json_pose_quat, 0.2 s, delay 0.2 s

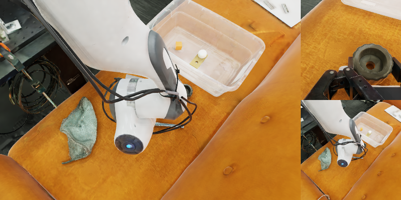R 382 156 33, -37 68 -63, 90 44 -5, 60. Camera 626 -137 729, -29 33 -90, 75 66 0
{"arm": {"position": [0.382, 0.156, 0.033], "rotation": [0.379, -0.487, -0.759, -0.208], "gripper": 0.060}}

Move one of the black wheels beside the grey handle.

{"arm": {"position": [0.382, 0.160, 0.022], "rotation": [0.381, -0.496, -0.754, -0.202], "gripper": 0.042}}
